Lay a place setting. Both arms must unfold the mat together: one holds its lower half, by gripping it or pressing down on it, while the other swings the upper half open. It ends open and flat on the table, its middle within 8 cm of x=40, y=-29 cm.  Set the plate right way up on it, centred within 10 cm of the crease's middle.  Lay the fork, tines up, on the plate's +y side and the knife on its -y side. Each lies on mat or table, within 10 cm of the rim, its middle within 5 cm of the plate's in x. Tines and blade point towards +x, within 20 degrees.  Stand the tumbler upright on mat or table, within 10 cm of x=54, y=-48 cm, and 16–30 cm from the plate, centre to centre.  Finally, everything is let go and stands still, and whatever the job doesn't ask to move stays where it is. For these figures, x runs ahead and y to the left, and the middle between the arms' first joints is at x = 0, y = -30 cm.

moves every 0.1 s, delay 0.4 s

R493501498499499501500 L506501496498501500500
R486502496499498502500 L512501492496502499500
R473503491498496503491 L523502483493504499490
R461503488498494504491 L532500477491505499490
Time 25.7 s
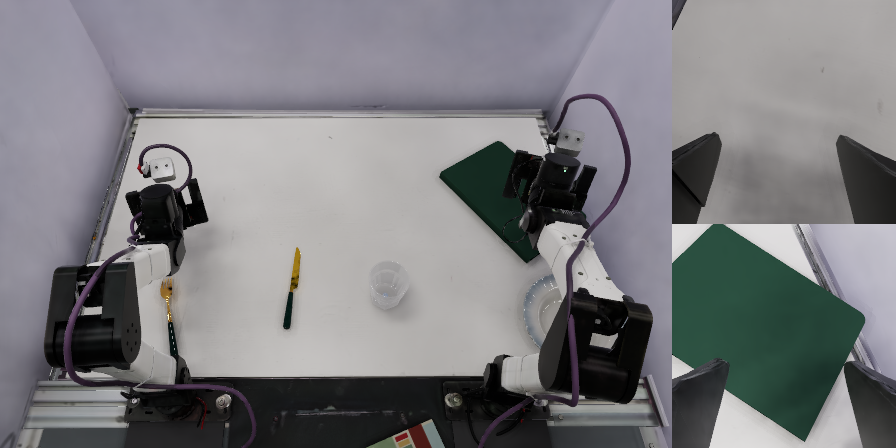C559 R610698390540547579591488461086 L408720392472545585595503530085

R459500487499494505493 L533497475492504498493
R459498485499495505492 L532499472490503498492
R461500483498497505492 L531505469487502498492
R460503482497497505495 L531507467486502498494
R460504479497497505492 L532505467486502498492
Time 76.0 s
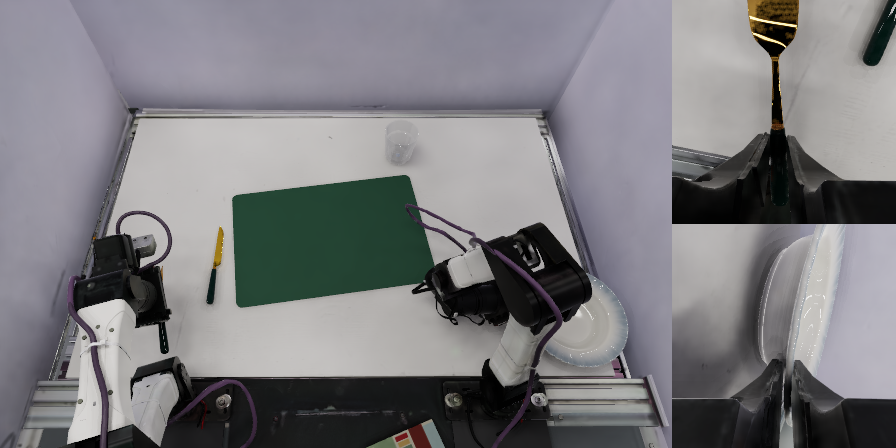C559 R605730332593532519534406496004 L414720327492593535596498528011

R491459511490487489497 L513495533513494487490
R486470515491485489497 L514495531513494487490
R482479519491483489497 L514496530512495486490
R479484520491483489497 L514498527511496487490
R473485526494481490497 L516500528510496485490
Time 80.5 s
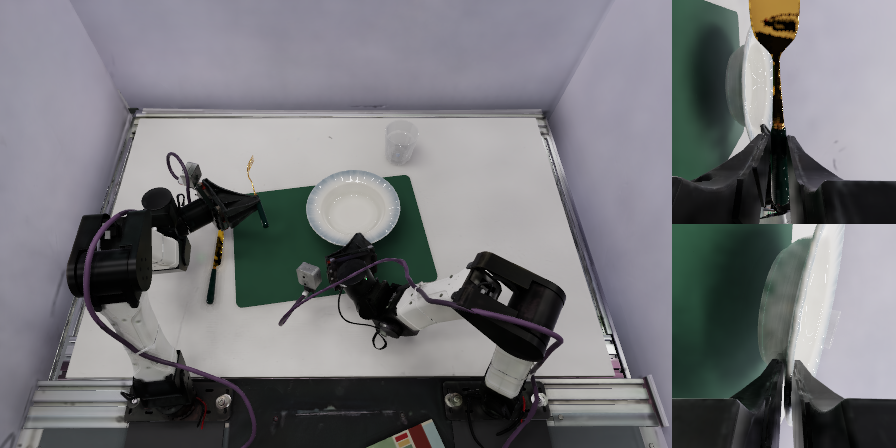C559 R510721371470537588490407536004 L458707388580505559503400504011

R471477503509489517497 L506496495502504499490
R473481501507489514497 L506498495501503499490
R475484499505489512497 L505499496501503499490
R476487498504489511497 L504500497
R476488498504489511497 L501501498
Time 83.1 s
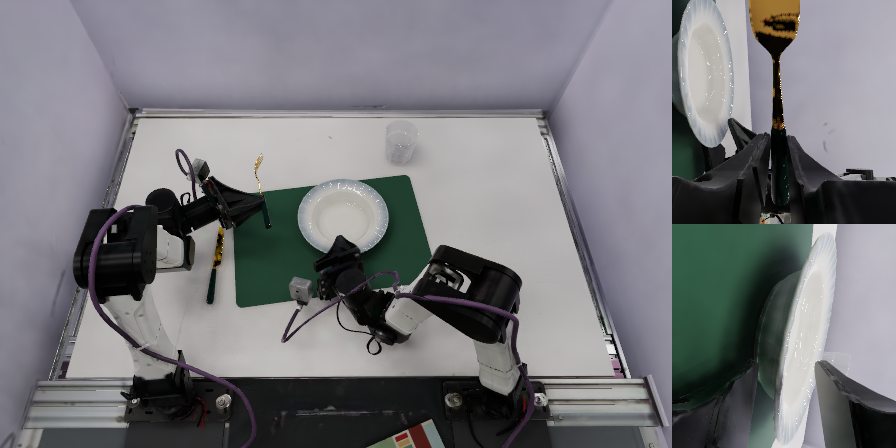C559 R500729370454534582493406534042 L461704386585499553498400501011

R507484468
R512472455
R510458466496504505500
R508454482492507510500
R508470499485510513500
R505486506481510514500
R502498508478509515500
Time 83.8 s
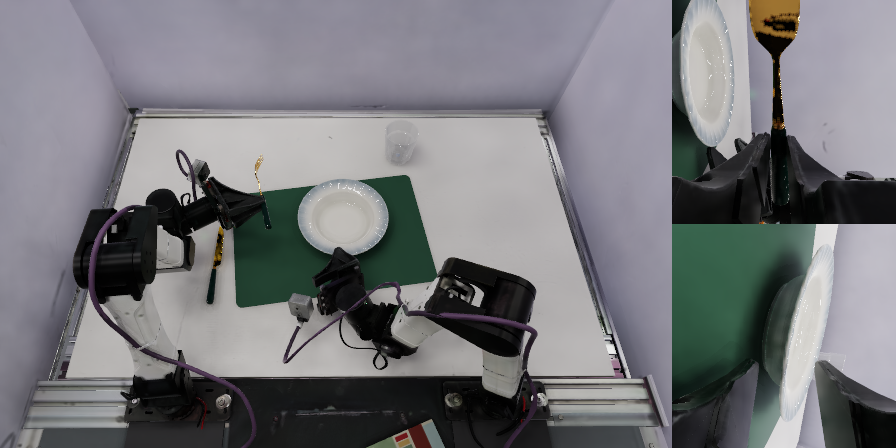C559 R500727362451535580489407534042 L461704386585500553498400502011

R500503507476508517500
R497499506476507520500
R493494505477506522500
R492491505477506524500
R491491505477506524500
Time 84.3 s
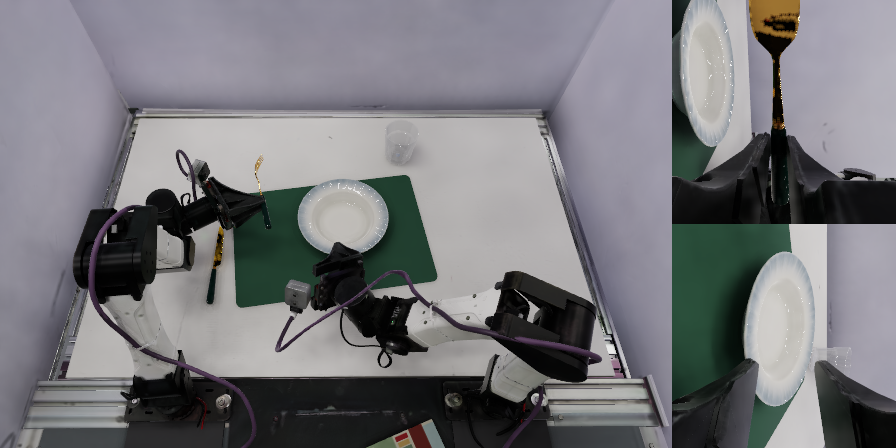C559 R498713357449535579507411544042 L461704386585500553498400502011

R491491505477506524500
R490490505477506524500
R490489505477506525500
R490488505477506525500
R489488505478506525500
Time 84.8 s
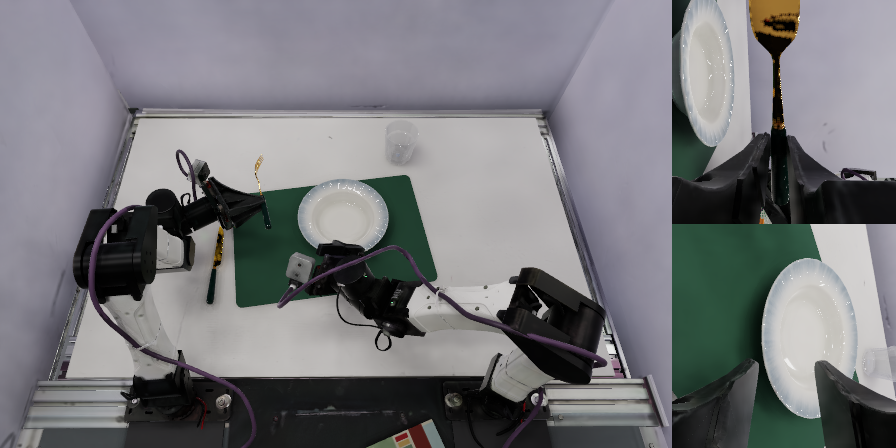C559 R496714359445543572529429564042 L461704386585500553498400502011

R488487505478505525500
R488487505478505525500
R488488506478505525500
R487488506478506524500
R486489507478505524500
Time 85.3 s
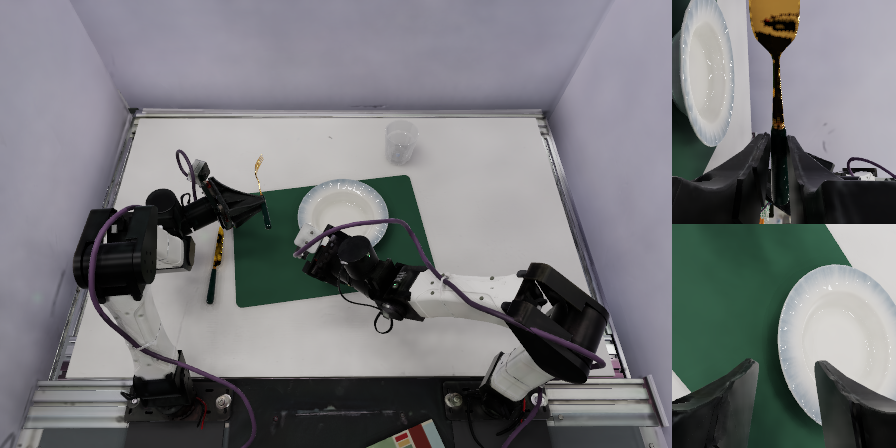C559 R493713361439545565549457576042 L461704386585500553498400502011

R484488507478505525500
R485487509478505526500
R485485509479506526500
R484482510479506527500
R484481510480506527500
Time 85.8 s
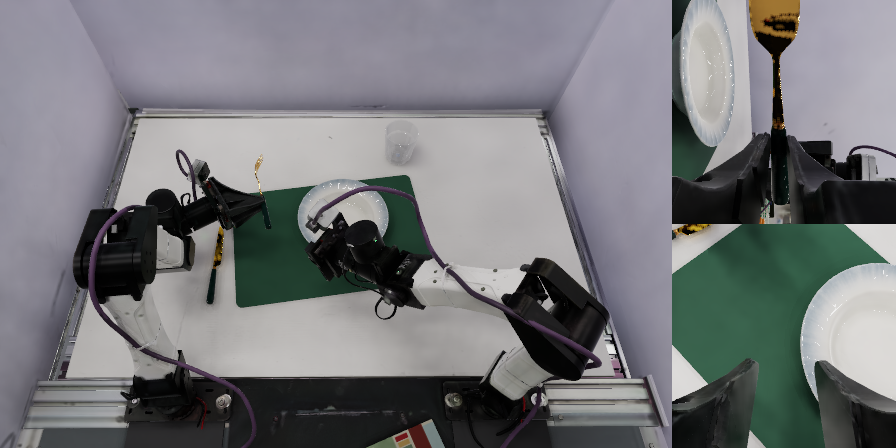C559 R490712362431544557561494579042 L461704386585500553498400502011

R484480511480505527500
R484480511480505527500
R485479511480505527500
R485479511481505527500
R485478512481506527500
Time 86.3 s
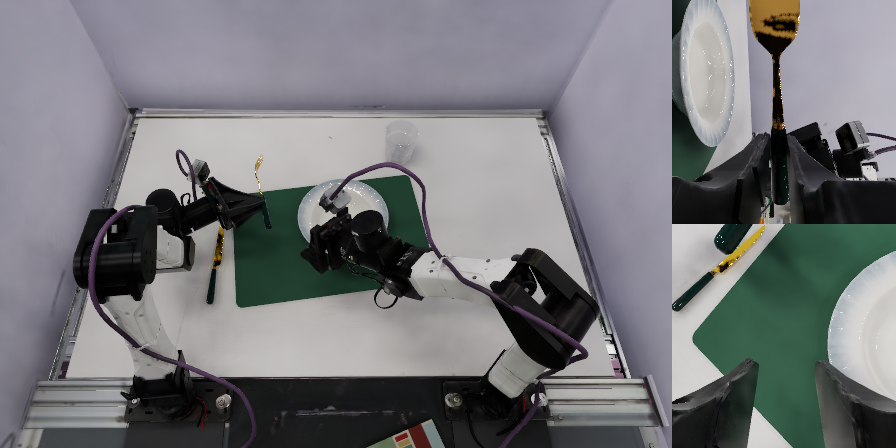C559 R487712363425540552564526572042 L461704386585500553498400502011

R486478512481506527500
R487479512481506526500
R488479513481506526500
R489479513481506526500
R490479513481506527500
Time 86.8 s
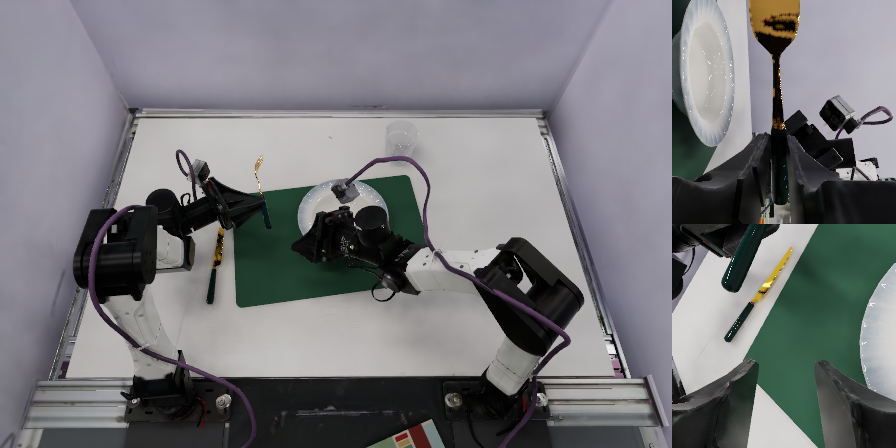C559 R482711364418531549556562555042 L461704386585500553498400502011

R490479513481506527500
R491479514481506527500
R492480513481506526500
R495480512487505520500
R495479512488505520500
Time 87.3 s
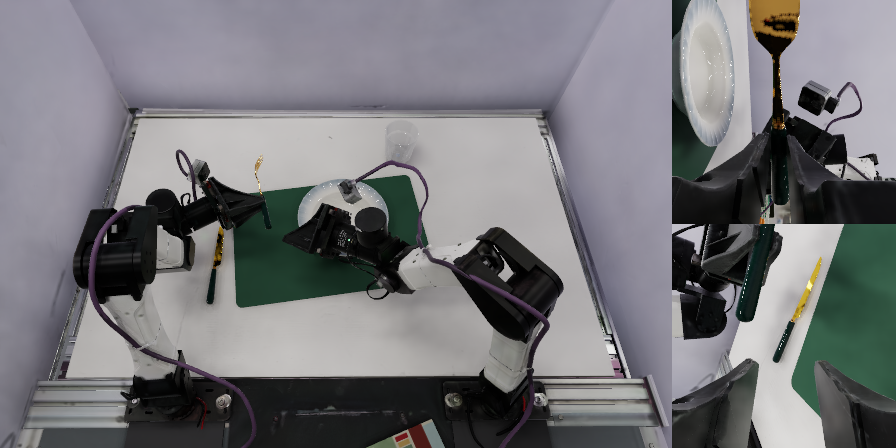C559 R477709366415521548540585533042 L461704386585500553498400502011

R494479513488505520500
R494482512489505518500
R495484513490505516500
R496482512491505515500
R497481511495504512500
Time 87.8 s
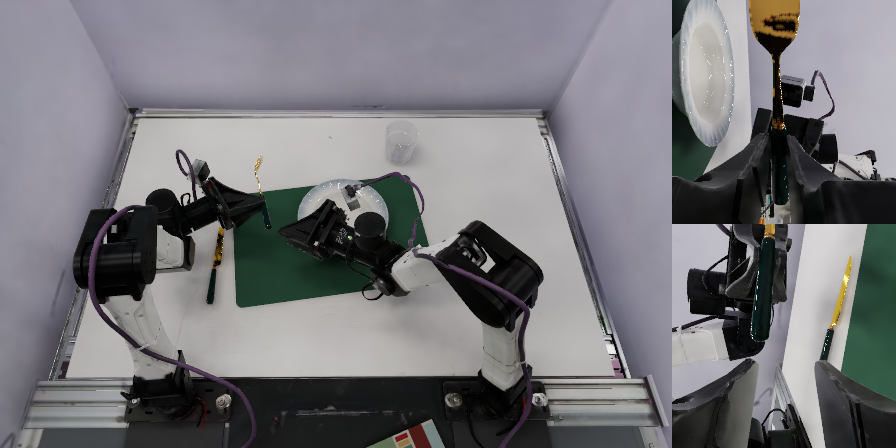C559 R474708367414513549523596514042 L461704386585500553498400502011

R497484509497503509500
R498487508499503506500
R498488508501503505500
R498490507501502504500
R498491507501502503500
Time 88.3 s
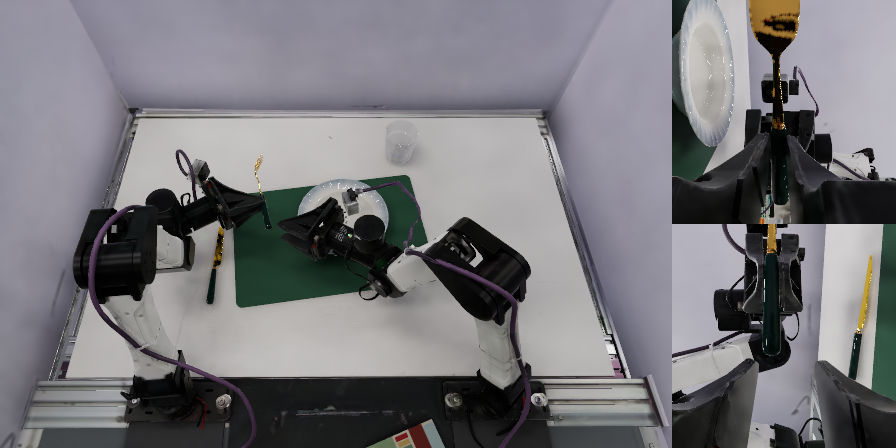C559 R473706369415507552507600499042 L461704386585500553498400502011

R498492506501502503500
R499495504
R500498502
hold
hold
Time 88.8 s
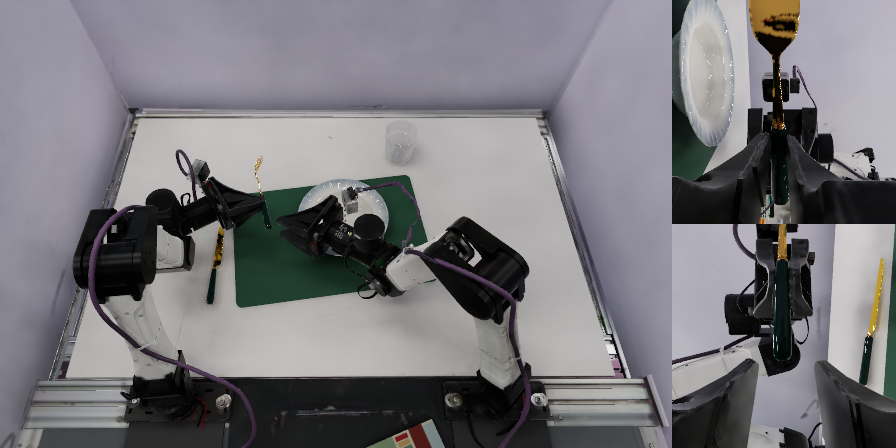C559 R473704371415504553503600498042 L461704386585500553498400502011

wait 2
R495501502
R491501505
R485502509
R483503510
R484505510
R489508507498500497500
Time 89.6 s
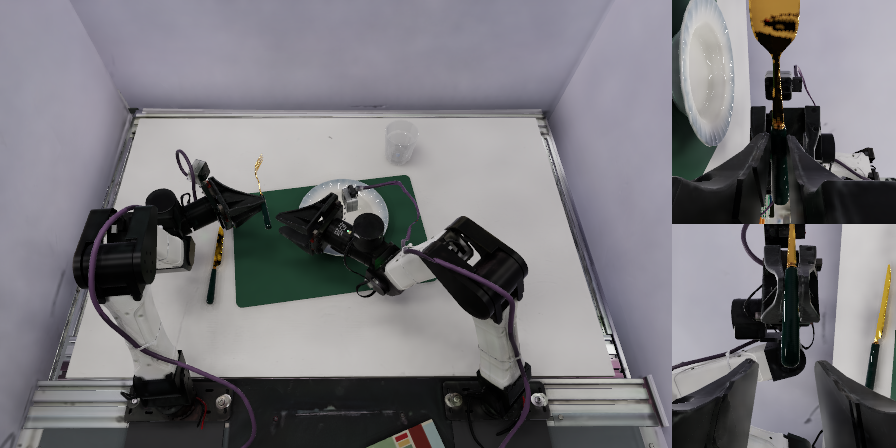C559 R472703372416502554501600499042 L461704386585500553498400502011

R491510506497500496500
R492511504497500496500
R491510504498500497500
R491511503498500497500
R494511503498500497500
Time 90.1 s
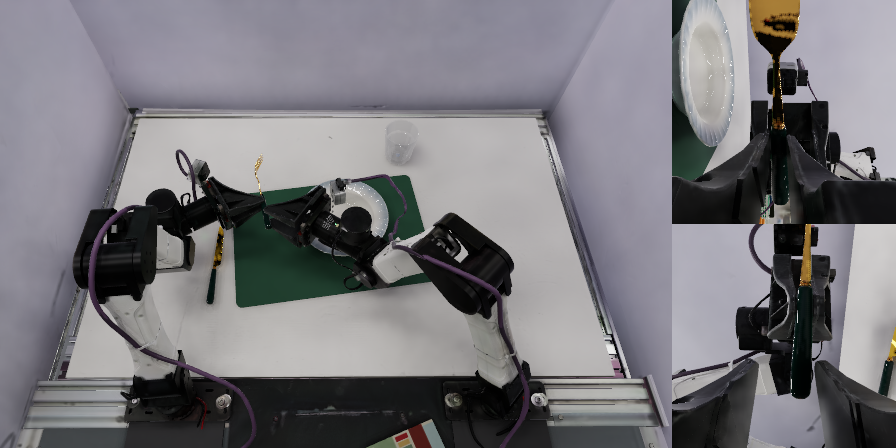C559 R466701375416499553499600501042 L461704386585500553498400502011

R497509502498500497500
R499507502498501497500
R500507501498500497460
R500507501498500497460
R499506500498500497471
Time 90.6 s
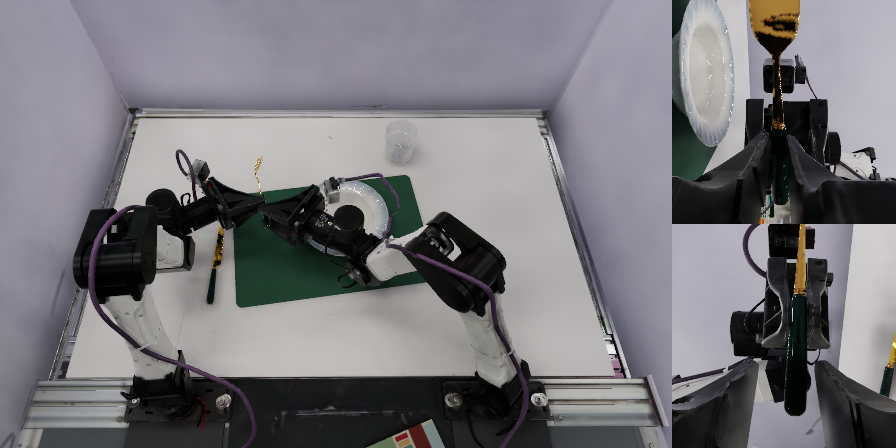C559 R463702376415499553500600501042 L461704386585500553498400502011

R500501501499500499486
R500501500499500499486
R500501501499500499486
R502500500
R505500500
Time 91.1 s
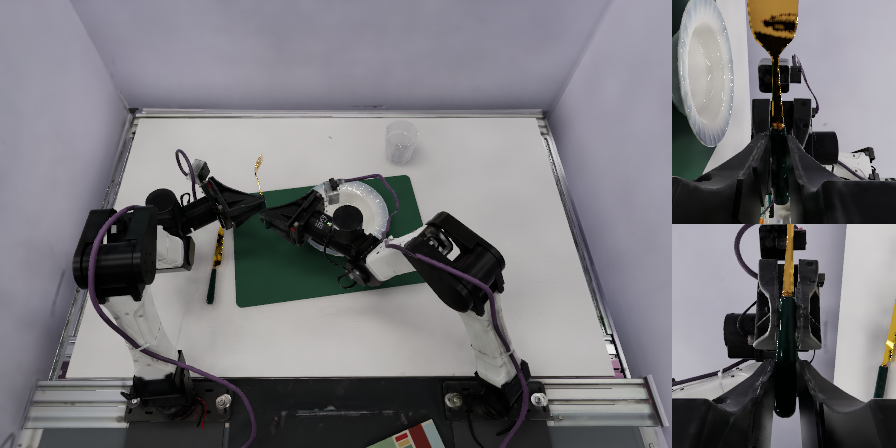C559 R463704377416502554501600499014 L461704386585499553498400502011

R505500500
R505500500
R505500500
R505500499
R505500499
R504500499
R504500499
R504500499
R504500499
R503500499
hold
